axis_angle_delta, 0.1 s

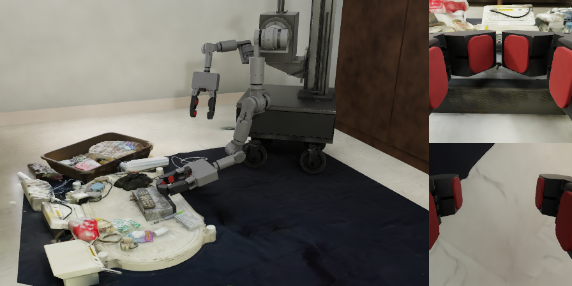R 573 -155 165, 5 30 -95, 99 -17 0, 106. L 529 756 73, 75 63 -19, 63 -77 -5, 2. Base. Camera -176 2415 953, 23 -91 -34, -97 -25 0

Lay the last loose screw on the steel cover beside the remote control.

right position: 0.0 0.0 -0.1; rotation: 0.74 -0.55 -0.39 0.1; gripper: 10.6
left position: 0.3 0.1 0.0; rotation: 0.65 -0.76 0.01 0.2; gripper: 0.1
